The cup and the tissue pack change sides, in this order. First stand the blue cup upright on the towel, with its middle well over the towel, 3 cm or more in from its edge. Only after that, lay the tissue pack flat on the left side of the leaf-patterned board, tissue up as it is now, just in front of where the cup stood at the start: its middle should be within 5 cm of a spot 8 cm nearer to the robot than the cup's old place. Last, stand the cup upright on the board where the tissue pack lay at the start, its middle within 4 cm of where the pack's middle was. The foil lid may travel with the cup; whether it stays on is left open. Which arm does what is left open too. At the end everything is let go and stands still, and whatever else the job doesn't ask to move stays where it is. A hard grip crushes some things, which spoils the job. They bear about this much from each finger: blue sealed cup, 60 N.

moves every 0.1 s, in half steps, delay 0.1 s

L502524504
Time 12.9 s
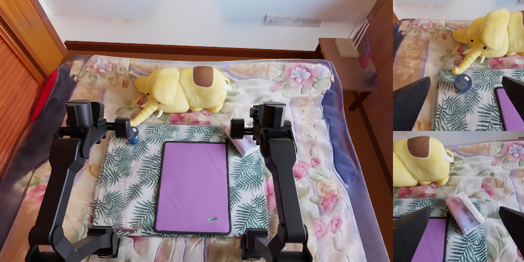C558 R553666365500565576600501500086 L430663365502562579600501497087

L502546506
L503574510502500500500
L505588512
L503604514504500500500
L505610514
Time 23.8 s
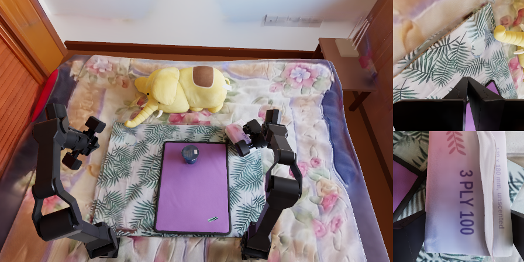C558 R560725379475589537586502552077 L413693355521591535551459576000

R503466488498502500488
R503456488498500500488
R498468494500500500494
R498490498500500500494
R500502500500500500494
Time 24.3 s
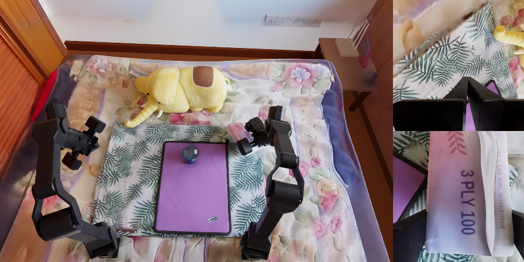C558 R561719377476590536586503551076 L413693355521591535551459576000

R500502500500500500504
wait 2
R476488497500496500500
R452472494
R422458490500492500500
R409450487500490500500
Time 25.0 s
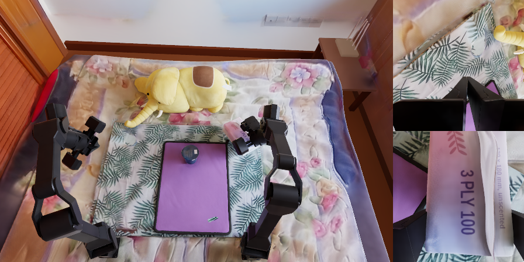C558 R553714375475590535585502553076 L413693355521591535551459576000

R395450485500490500500
R385452486502490500500
R381460484502490500500
R379466484500488500500
R379476482500488500500
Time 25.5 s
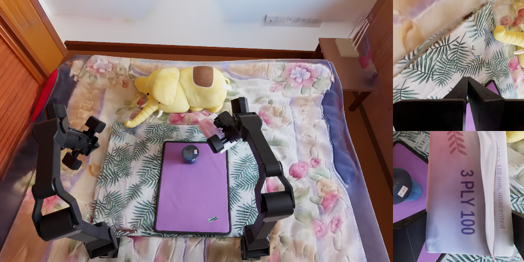C558 R524703372473591533579501562076 L413693355521591535551459576000

R377484484500488500500
R377494484500490500500
R375496484500490500500
R375500482500488500500
R375500484500488500500
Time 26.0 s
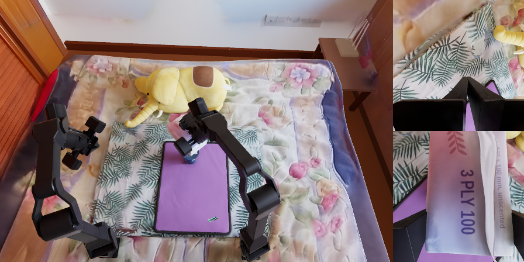C558 R493702368471591530572500570076 L412693355521591535551459576000

R375506484500488500500
R377508484500490500500
R377518482500490500500
R379522482500492500500
R387540482500492500500
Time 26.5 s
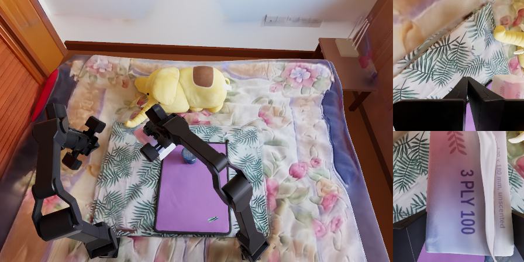C558 R459707363468591527564500577076 L412693355521591535551459576000

R393548482500492500500
R415558486 L511506515
R434560491500496500500 L524514531
R458558498 L539532550
R472556503 L547544565
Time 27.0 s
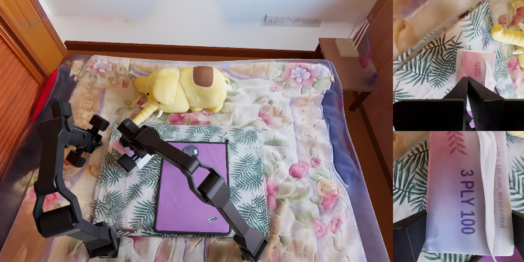C558 R443720360468591525561499579076 L417696361521591535551459576000

R486538503 L541566554
R494530502 L532578542
R498516500500500500514 L517572523
R500510498498500500509 L507554510
R502510500498500500505 L502526502
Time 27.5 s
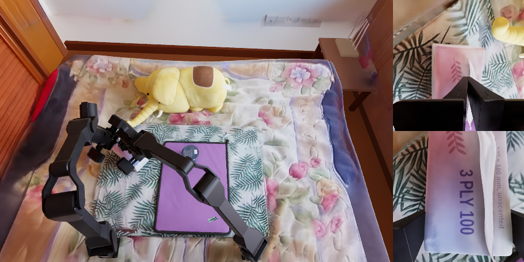C558 R441726361467591527561499579086 L424712370521591535551460576000

L500508502
R502506498
R502504498
R500504498
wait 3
L500518500
L500538498
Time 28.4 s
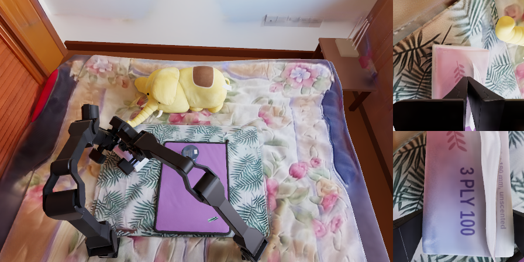C558 R441726361467591526561499579086 L424714370520591535551460576000

L500542498
L498532500
R502500498 L498518500
R502494498 L500510500
R508490494 L500508498
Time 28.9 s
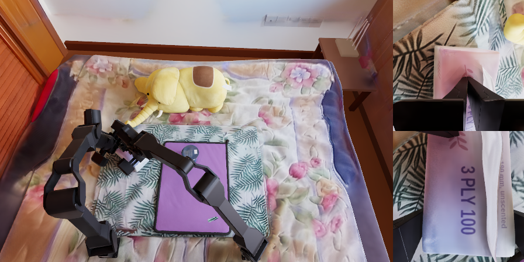C558 R441727360467591526561499579086 L424719370521591536551458575000

R512488493 L500508498
R514482491 L500508498
R515480489 L498508498
R517478487 L500508496
R517478487 L498508496
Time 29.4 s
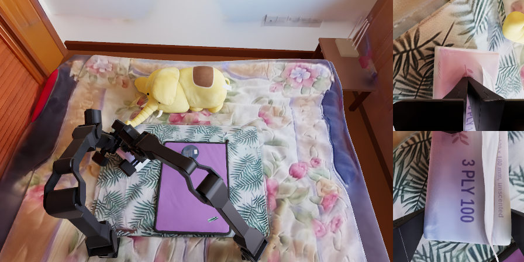C558 R444724358467591526561499579087 L425719370522591536551458575000

R517474487 L496510496
R517472487 L496508498
R521468485 L496508498
R525470483 L496510496
R527460487 L496490496
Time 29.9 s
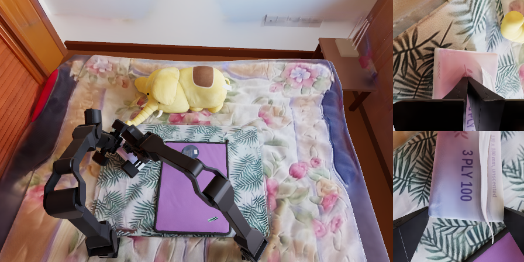C558 R449719354467591526561500579087 L425719371522590537551457574000

R530454494 L496472496
R524456501 L496454496
R524462505 L498444500
R500500500 L500500500
R500500500 L500500500
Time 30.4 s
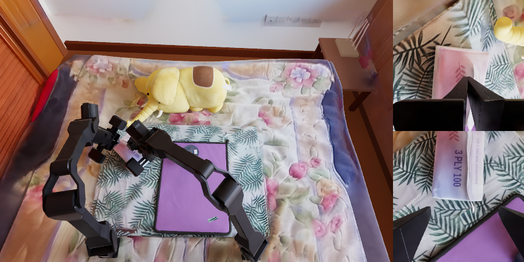C558 R454710353467591526561500579085 L424712370520591535551460576000

hold
R504490504 L500486500
R500494504
R500496502
R502496502
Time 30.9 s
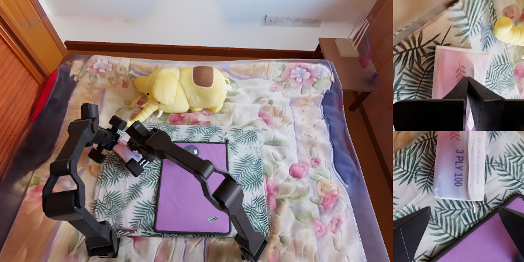C558 R454711353467591525561500579085 L424712370520592535551460576000

R502496502
hold
hold
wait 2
R526496495504504504500 L494480492498500500517
R554490495510510509500 L489460485500500500517
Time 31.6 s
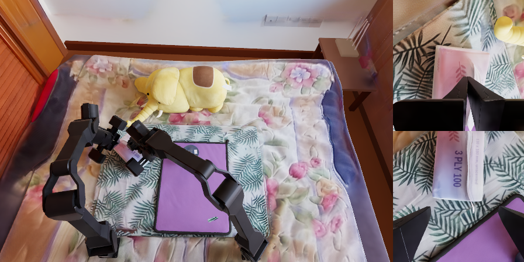C558 R456710352466590526562500579085 L424711370520592534551460576006

R585488488515516515500 L477440473500500500540
R603482487521520517500 L470432464502500500526
R619480484523522519500 L464438454502500500540
R623480486523524521500 L461450450500500500523
R623498488523524521500 L464462456500500500527
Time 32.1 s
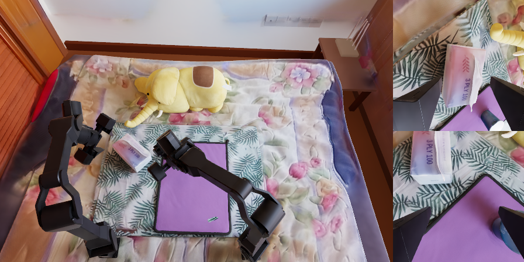C558 R482705349460578548574497567085 L416697360521592534550460577074

R621512492523522521500 L472472464500502500512
R600530499521518519500 L487486481500502502507
R580542504517516515500 L496494494
R552540505513512511500
R538534506510510509500
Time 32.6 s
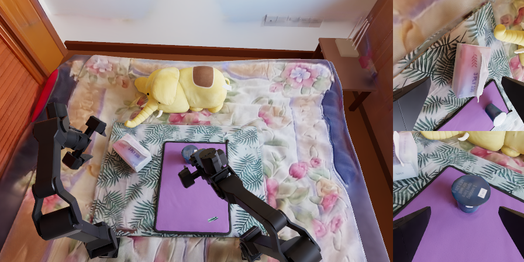C558 R505712349459562566585499553085 L413693355521592534551460576086

R518520505506504504500
R506508502
hold
hold
hold
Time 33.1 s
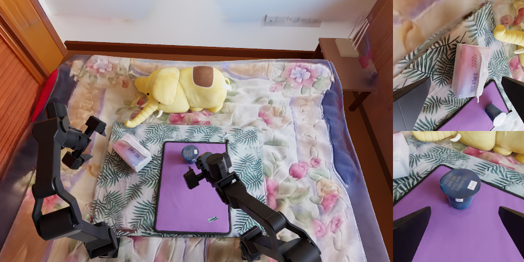C558 R507714350459560569586499552085 L413693356521592534551460576086

hold
R487514515
R478528531
R468540546
R461546556
R465538548500500500495
R474528537500500500495
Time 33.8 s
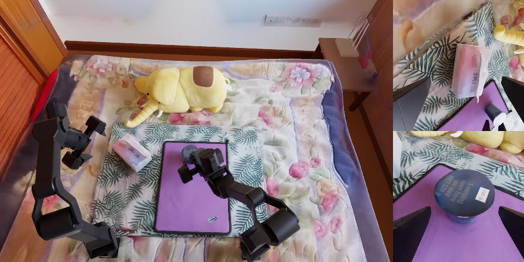C558 R499724361459560568585499552080 L413693356521592534551460576086

R485516519500500500490
R494506508500500502490
R498502504500500500495
R498502502500500500490
R498498502500498500490
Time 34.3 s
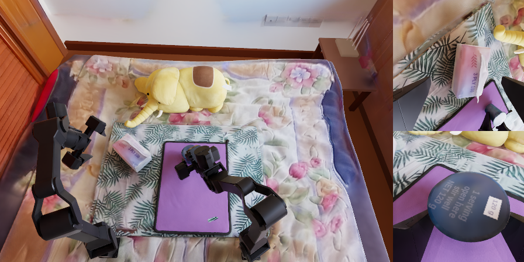C558 R497726363459560568585499552059 L413693356521592534551460576086

R500500500500500500490
R500488498500500500490
R502480496500500500495
R502464496500500502490
R502456496500500500495
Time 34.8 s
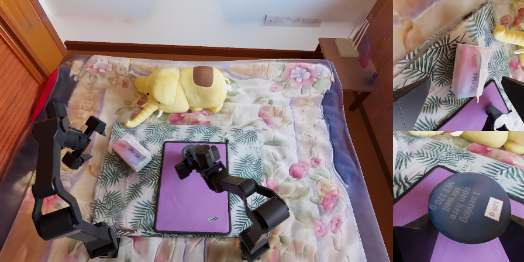C558 R498722362458560568585499552055 L413693356521592534551460576086

R502470498500500500495
R502488500502500500495
R500498500500500500505
hold
hold
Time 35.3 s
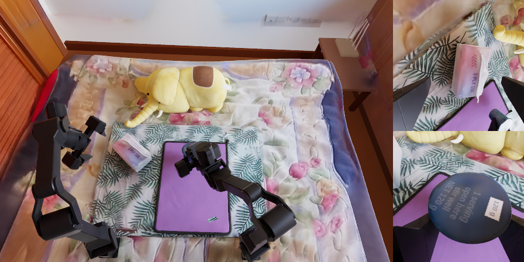C558 R498719362459561568585500552054 L413693356521592534551460576086

hold
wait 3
R524494509500508500500
R547486520500514500500
R578480534500522502500
R594476541500526500500
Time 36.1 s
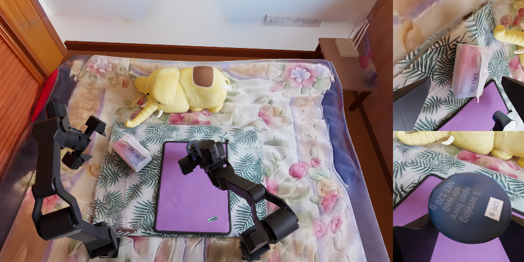C558 R506716366465561571589500545054 L413693356521592534551460576086

R608476548500530500500
R612480548500532500500
R616488550502532500500
R616496550502532500500
R610512548500532500500
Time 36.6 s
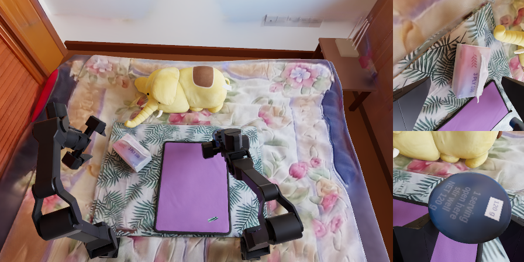C558 R534712378486560579598500518054 L413693356521592534551460576086

R606522546500532500500
R588534539500526500500
R578536534500524500500
R551544523500514502500
R529546516500506502500
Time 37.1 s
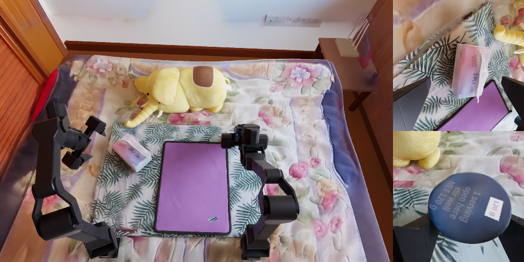C558 R555721387503560580600499496054 L413693356521592534551460576086

R512540505
R504532502
R500518500500500500527
R500510500500500500527
R500502500500500500517
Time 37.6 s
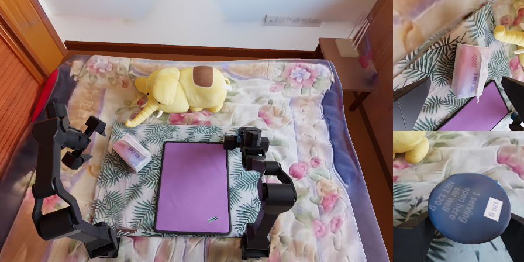C558 R557727388503560580600500496083 L413693356521592534551460576086

R498502498
hold
hold
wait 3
R501490482
R500476464
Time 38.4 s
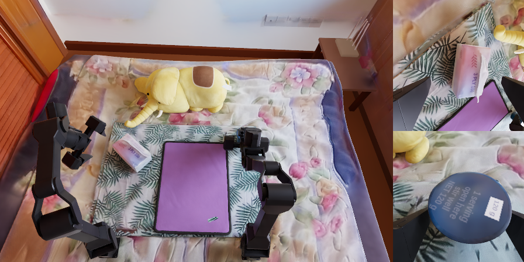C558 R556726387503560580600500496082 L413693355521592534551460576086

R497458438
R496446422
R500432424
R499420434
R496426454
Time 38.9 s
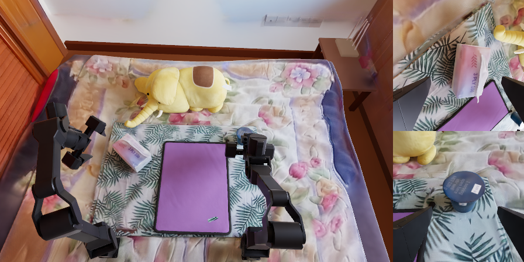C558 R556710370503560580600500496082 L413693356521592534551460576086

R498438468
R501468486
R500488496
hold
hold
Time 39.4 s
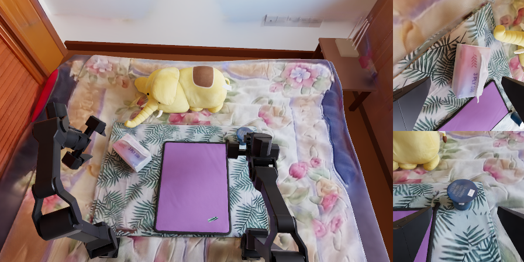C558 R556703367503560580600500496082 L413693356521592534551460576086

hold
hold
hold
hold
hold
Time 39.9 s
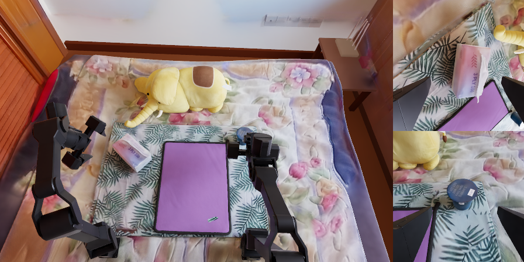C558 R556703367503560580600500496082 L413693356521592534551460576086

hold
hold
hold
hold
hold
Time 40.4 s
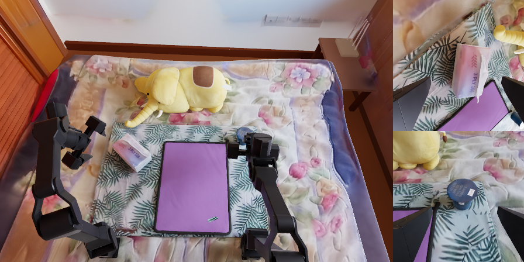C558 R556703367503560580600500496082 L413693356521592534551460576086

hold
hold
hold
hold
hold
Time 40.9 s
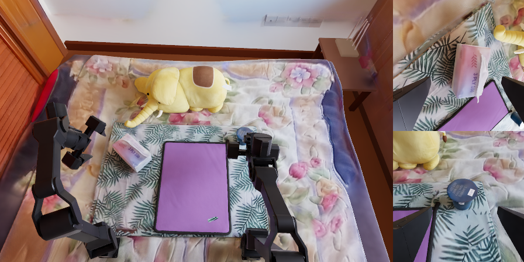C558 R556703367503560580600500496082 L413693356521592534551460576086

done
